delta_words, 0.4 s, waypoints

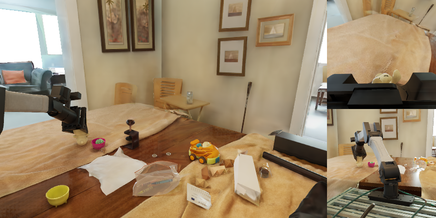R -370 362 861, 17 57 80, 98 -14 -10, 48. Camera 427, 0 28 96, 100 -1 0

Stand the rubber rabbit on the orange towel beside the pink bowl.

R down 1 tipaway 0 open 26
